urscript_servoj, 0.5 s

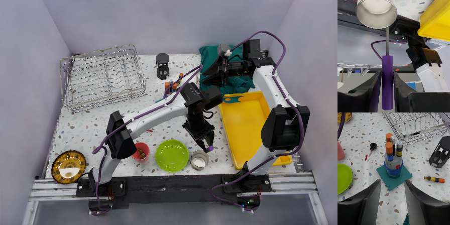R joints 2 98 87 -44 -74 -54, 373 -133 264, 12 97 -22, 99 -13 0, 38. L joints -64 121 123 -86 23 -92, 98 -122 200, -31 -25 -92, 47 -88 9, 17. Camera -178 23 961, 49 -1 -87, -3 -100 0
servoj([0.0289, 1.7098, 1.5226, -0.7740, -1.2945, -0.9476]) # right
rq_move(141) # right
servoj([-1.1211, 2.1206, 2.1532, -1.4962, 0.4002, -1.6088]) # left
rq_move(205) # left

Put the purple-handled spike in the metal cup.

rq_move(139) # right
servoj([-1.1396, 2.1517, 2.2064, -1.5763, 0.3543, -1.6772]) # left
rq_move(255) # left
